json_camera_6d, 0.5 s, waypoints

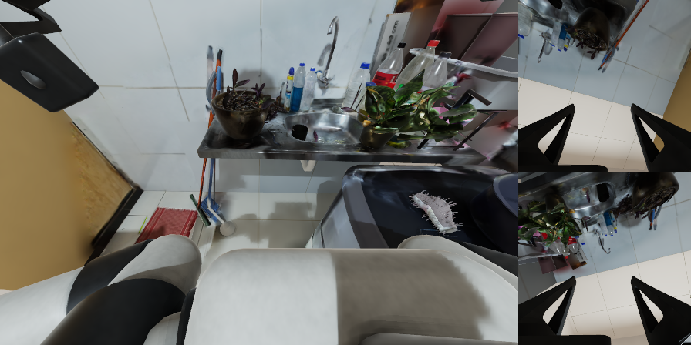R 306 -191 174, -1 -41 91, -96 -26 -13, 89. L -202 -189 171, -3 -42 91, -94 31 12, 89. Base. Camera 429, 1 -70 -71
{"right": {"position": [0.306, -0.191, 0.174], "rotation": [-0.290, 0.873, 0.392, -0.957, -0.262, -0.125], "gripper": 0.089}, "left": {"position": [-0.202, -0.189, 0.171], "rotation": [0.332, 0.854, 0.400, -0.943, 0.312, 0.116], "gripper": 0.089}, "base": [0.000, 0.000, 0.000]}

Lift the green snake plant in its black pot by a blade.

{"right": {"position": [0.306, -0.190, 0.174], "rotation": [-0.290, 0.873, 0.392, -0.957, -0.261, -0.126], "gripper": 0.089}, "left": {"position": [-0.202, -0.189, 0.171], "rotation": [0.332, 0.855, 0.399, -0.943, 0.312, 0.117], "gripper": 0.089}, "base": [0.025, 0.001, 0.000]}
